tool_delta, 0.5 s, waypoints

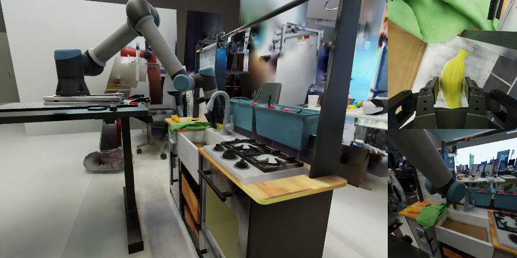R 127 228 1096, 22 97 9, 72 -23 65, 36. Camera 262, 0 23 97, 100 0 0

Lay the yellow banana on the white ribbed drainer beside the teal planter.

R502498480500500500518
